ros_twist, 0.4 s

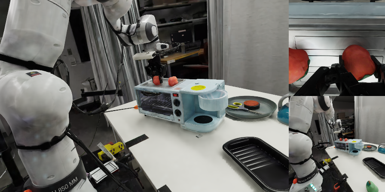R 539 403 213, 0 -1 -100, -35 94 -1, 48. Camera 86 -431 467, 37 87 -33, 88 -44 -18

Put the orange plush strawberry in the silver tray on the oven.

twist: {linear: {x: -0.003, y: 0.000, z: 0.040}, angular: {x: 0.02, y: 0.01, z: 0.00}}
gripper: {position: 0.076}
